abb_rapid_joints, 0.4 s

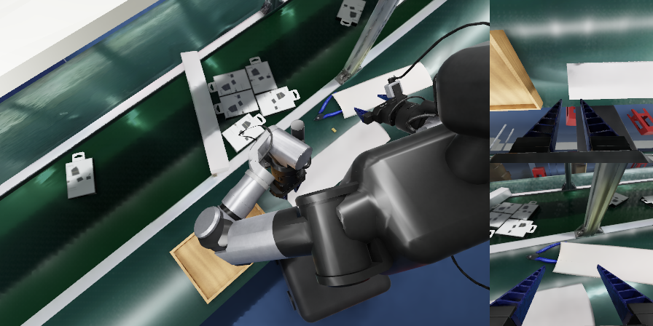R joints 25 -13 8 -135 -13 49 -93, 334 -213 97, 79 14 -60, 16 -99 -2, 103. L joints -17 47 -38 -131 58 104 9, 133 166 63, -24 -8 -97, 30 -95 0, 38. Camera 6 374 1004, 28 -11 -95, -35 -94 0
T_ROB_R: MoveAbsJ [24.6,-12.8,7.9,-135.1,-13.1,48.9,-93.2], vmax, fine, tool0;
T_ROB_R: g_MoveTo 103.4;
T_ROB_L: MoveAbsJ [-17.5,47.3,-37.7,-130.7,58.0,103.5,8.9], vmax, fine, tool0;
T_ROB_L: g_MoveTo 38.2;

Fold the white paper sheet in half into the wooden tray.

T_ROB_L: MoveAbsJ [-20.6,50.4,-44.8,-125.7,58.1,95.2,9.2], vmax, fine, tool0;
